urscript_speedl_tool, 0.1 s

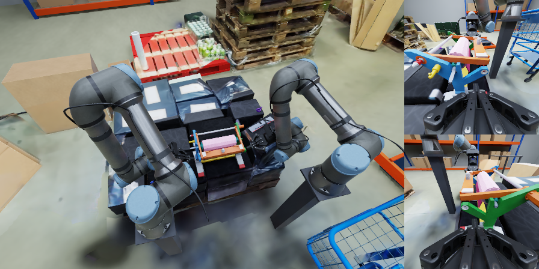R 277 1015 673, -84 50 -19, -22 -1 97, 0. L -68 1014 595, 84 50 19, 22 1 -98, 0. Camera 1146, -1 79 61, 100 1 0

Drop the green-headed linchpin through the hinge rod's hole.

speedl(in_tool([-0.005, -0.004, -0.010, 0.00, 0.00, 0.00]), a=5) # right
rq_move(255) # right
speedl(in_tool([-0.004, -0.002, -0.007, 0.00, 0.00, 0.00]), a=5) # left
rq_move(255) # left
